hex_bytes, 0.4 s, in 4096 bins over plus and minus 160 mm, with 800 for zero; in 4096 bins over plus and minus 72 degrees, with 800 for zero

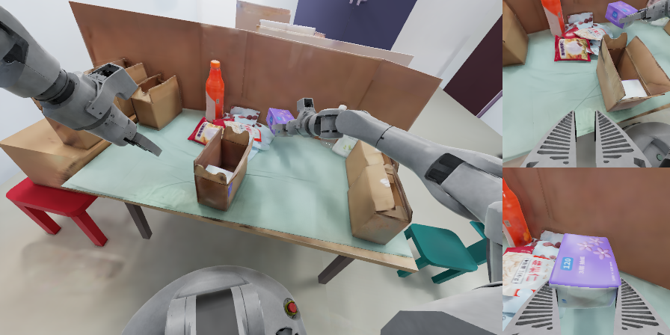R 214 481 788, -17 58 80, 98 0 21, 106. L -224 367 423, 23 85 48, 90 0 -43, 34. Base. Head -15 45. Camera 603, 8 69 72, 99 -12 0

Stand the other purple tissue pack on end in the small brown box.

8218117F37FE80480274F800800800800800800B71800800800800800
